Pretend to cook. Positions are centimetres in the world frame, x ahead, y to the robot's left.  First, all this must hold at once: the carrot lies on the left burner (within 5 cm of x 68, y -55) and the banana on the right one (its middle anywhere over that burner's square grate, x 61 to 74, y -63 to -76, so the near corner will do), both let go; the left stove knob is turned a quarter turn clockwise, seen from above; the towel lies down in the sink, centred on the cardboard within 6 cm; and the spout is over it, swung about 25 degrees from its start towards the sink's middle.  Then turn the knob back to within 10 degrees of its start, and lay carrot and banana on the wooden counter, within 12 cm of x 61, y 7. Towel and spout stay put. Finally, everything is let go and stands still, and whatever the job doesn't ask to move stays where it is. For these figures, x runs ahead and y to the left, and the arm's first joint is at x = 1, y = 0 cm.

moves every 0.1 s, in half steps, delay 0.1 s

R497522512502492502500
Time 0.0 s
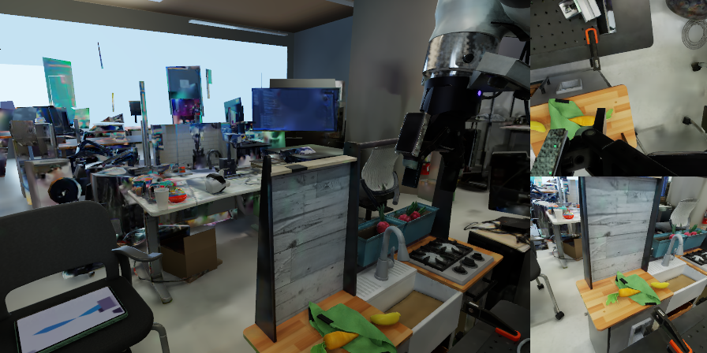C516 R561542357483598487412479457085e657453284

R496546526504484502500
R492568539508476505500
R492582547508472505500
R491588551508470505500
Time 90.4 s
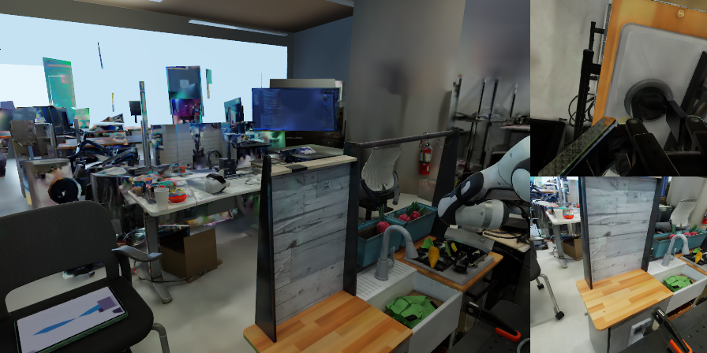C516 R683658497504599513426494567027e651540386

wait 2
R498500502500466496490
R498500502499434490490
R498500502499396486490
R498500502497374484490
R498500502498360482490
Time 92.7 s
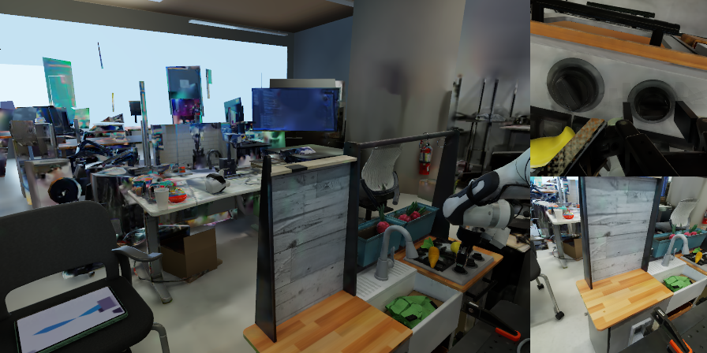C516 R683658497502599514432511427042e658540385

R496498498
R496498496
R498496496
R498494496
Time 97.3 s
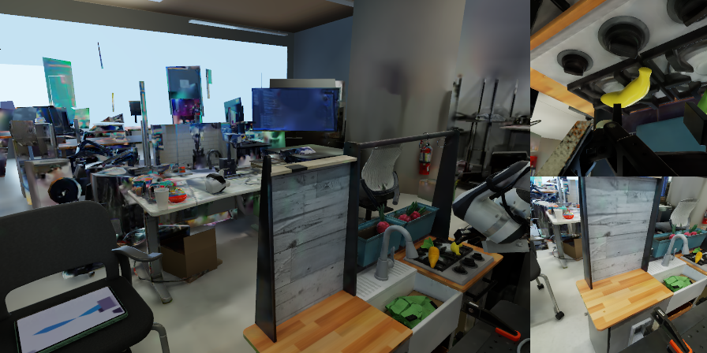C516 R692640510503575566400504499058e671530382

R501496508
R502494504
R500494502
hold
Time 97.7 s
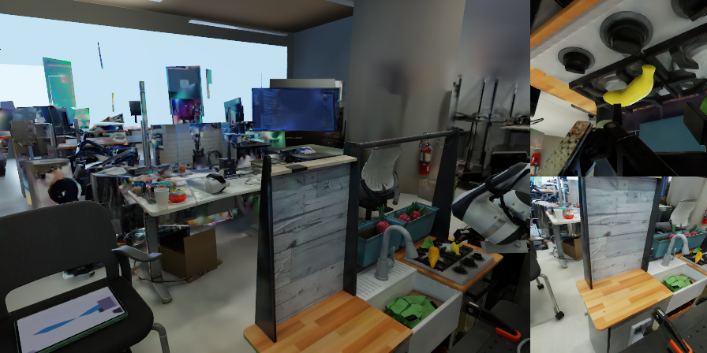C516 R693640511504574567400504501058e670532382

hold
R498500496
R498500496
R498500496
R498500496
R498500496
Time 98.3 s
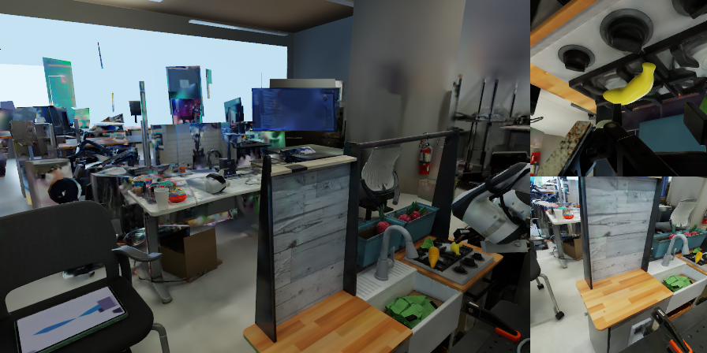C516 R693640512504574567400505501058e670532382

R498500496
R498500496
R498500496
R498500496
R498500496
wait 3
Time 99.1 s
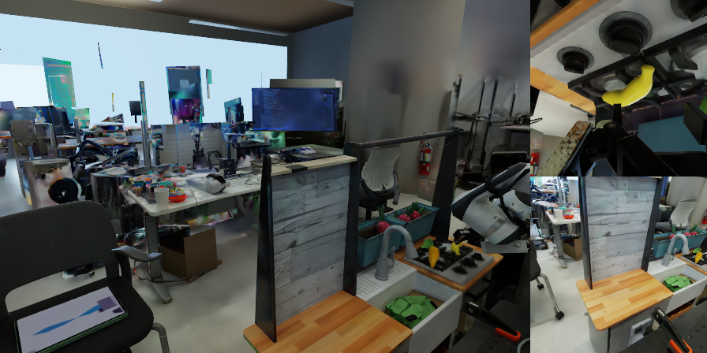C516 R693640511504574567400505500058e670532382

R502496498
R501514510500502500491
R502534522500504500491
R503550532500504500484
R502562540500504500491
R503554538502504500493
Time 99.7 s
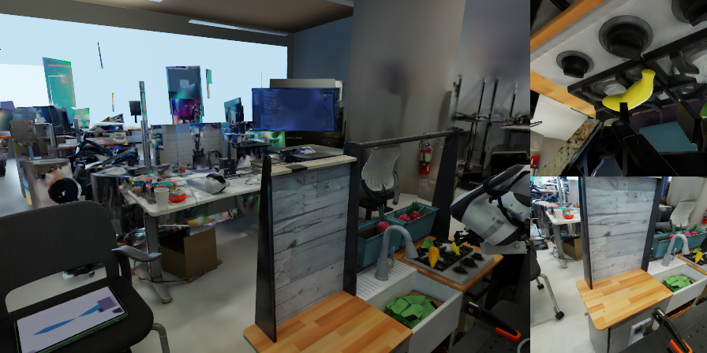C516 R693643512504575566400505501044e669535382

R503550536
R503544532
R506534529
R506532525
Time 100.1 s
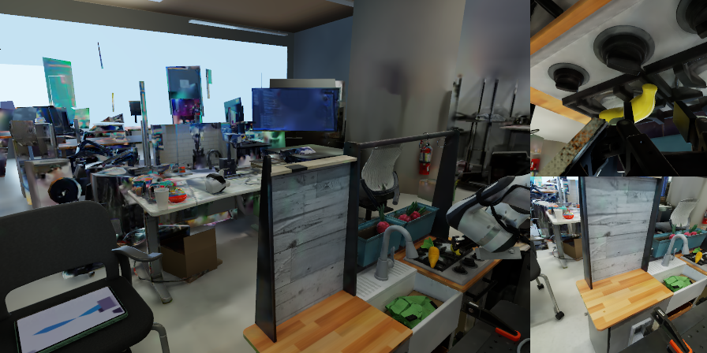C516 R692648514504576565400505501040e665543383

R504530522
R502530520
R502526518
R501526516
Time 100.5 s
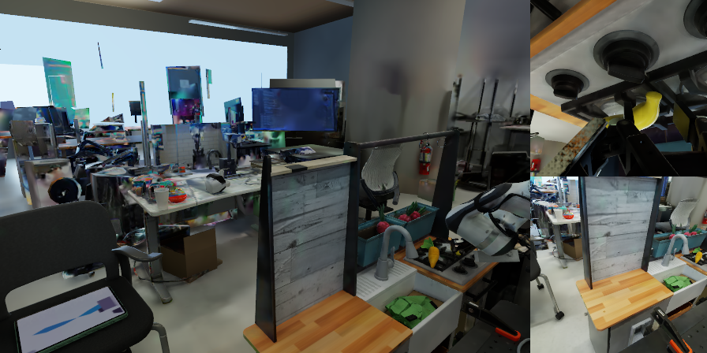C516 R693652516505575566400504502040e662550382

R501528514
R501526512
R501522510
R501516508
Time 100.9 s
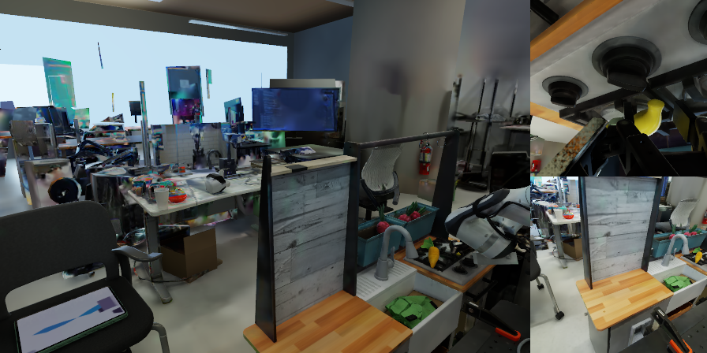C516 R693655517504575566400504502040e661556381

R499510508
R499508508
R499508506
R500508504
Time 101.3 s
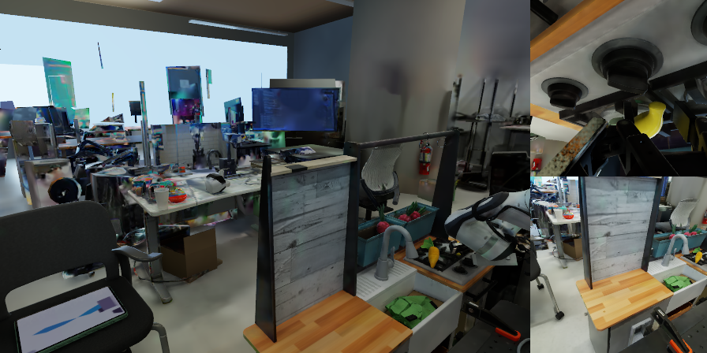C516 R693655517505575566400504502040e660558380

R501504506
R505496508
R503494508
R501492506
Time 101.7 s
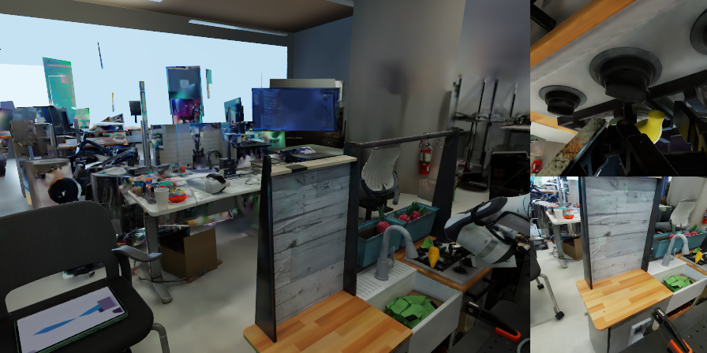C516 R693657517505575566400504503040e659562379

R501492506
R502492504
R502492504
R504492502
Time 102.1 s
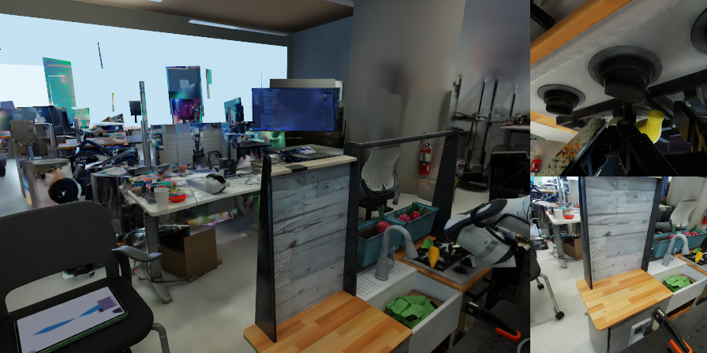C516 R692657518505575566400505502040e658564378

R504492502
R504492502
R504492502
R504492502
R504494502
R504494500
R504496500
hold
